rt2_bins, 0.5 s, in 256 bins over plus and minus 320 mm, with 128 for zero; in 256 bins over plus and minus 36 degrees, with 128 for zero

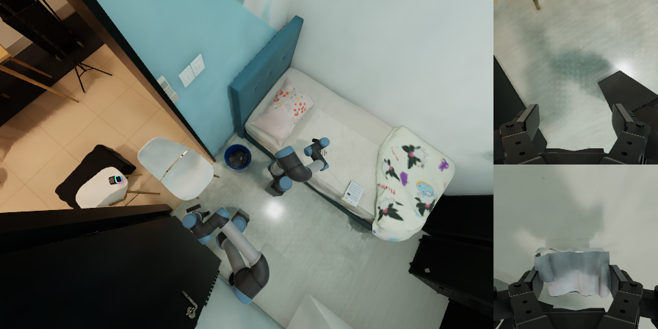R 52 -664 557, 0 1 -100, -83 -55 -1, 59. L 233 403 757, 0 0 -100, -29 -96 0, 66. Camera 113 84 1964, 17 -15 -97, -65 -76 1

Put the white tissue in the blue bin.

0 172 158 141 129 128 86 150 128 128 128 128 128 128 58
